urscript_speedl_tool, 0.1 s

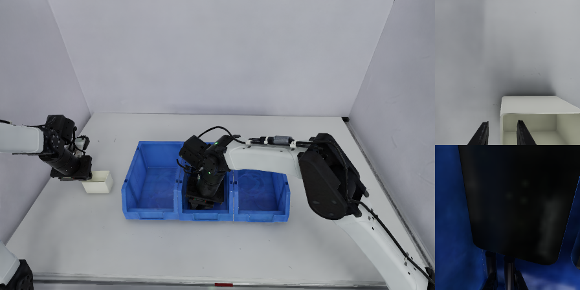R -58 650 472, -31 95 2, 95 31 -1, 17. L -417 622 567, 0 92 40, 100 0 1, 28. Camera 675, 0 66 76, 100 0 0

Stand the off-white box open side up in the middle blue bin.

speedl(in_tool([0.000, 0.000, 0.000, 0.00, 0.00, 0.00]), a=5) # right
rq_move(209) # right
speedl(in_tool([0.000, 0.000, 0.000, 0.00, 0.00, 0.00]), a=5) # left
rq_move(189) # left
